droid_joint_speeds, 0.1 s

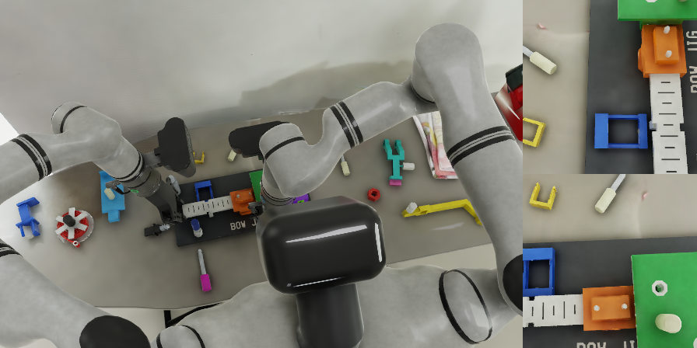R joints 98 90 -151 -97 -96 -74 282, 273 -2 63, 18 1 -98, 2 -100 -1, 20. L joints -60 -59 146 91 77 61 -134, 325 176 53, 0 -24 -97, -100 -2 0, 27. Camera -61 85 870, 47 -9 -88, -20 -98 0

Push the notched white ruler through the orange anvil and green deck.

[0.00, 0.00, 0.00, 0.00, 0.00, 0.00, 0.00, 1.00, -0.03, -0.02, 0.01, 0.01, 0.02, -0.01, -0.03, 1.00]
